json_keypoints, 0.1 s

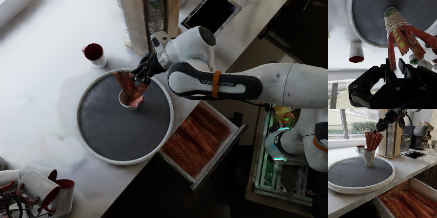R 719 -47 252, 66 25 -71, -14 97 20, 25. Camera 524 262 1131, 6 -23 -97, -97 -26 0
{"arm": {"points": [640.0, -76.2, 337.5, 722.0, -68.4, 247.4, 715.7, -25.1, 256.6]}}

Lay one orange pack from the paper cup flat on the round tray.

{"arm": {"points": [645.6, -74.4, 335.9, 728.0, -66.7, 246.2, 721.7, -23.3, 255.3]}}
